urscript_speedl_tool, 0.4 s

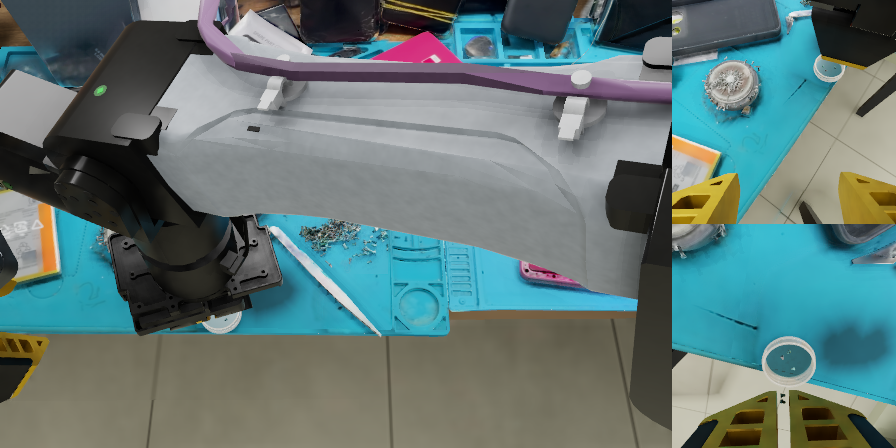R -96 490 185, -4 100 2, 95 3 30, 1. L -220 443 157, 57 71 42, 58 1 -81, 46. Camera 537, 0 89 46, 100 0 0

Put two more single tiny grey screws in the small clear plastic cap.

speedl(in_tool([-0.001, 0.001, -0.001, 0.00, 0.00, 0.00]), a=5) # right
rq_move(255) # right
speedl(in_tool([0.000, 0.000, 0.000, 0.00, 0.00, 0.00]), a=5) # left
rq_move(129) # left
